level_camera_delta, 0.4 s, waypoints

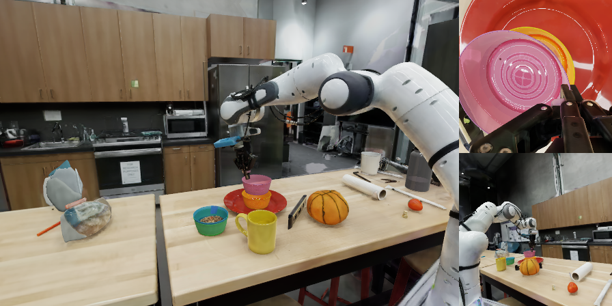R 70 338 948, 15 97 -21, -58 26 77, 2. Camera 451, 0 24 97, 100 1 0

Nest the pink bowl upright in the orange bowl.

R501526500500499499498
